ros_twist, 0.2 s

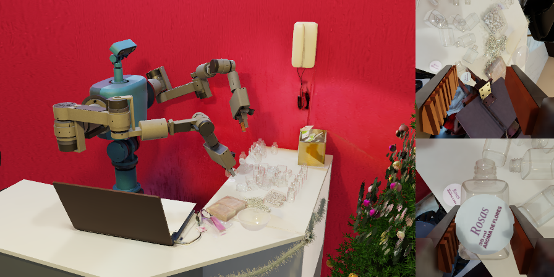R 547 -77 63, 32 38 -86, 77 -64 1, 28. L 573 34 230, 39 -52 -76, 42 -63 65, 34. Camera 1028 -1679 821, -32 88 -34, 94 34 0

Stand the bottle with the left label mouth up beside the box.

right_twist: {linear: {x: 0.000, y: 0.001, z: 0.011}, angular: {x: 0.00, y: 0.00, z: 0.00}}
right_gripper: {position: 0.025}
left_twist: {linear: {x: 0.000, y: 0.000, z: 0.000}, angular: {x: 0.00, y: 0.00, z: 0.00}}
left_gripper: {position: 0.034}
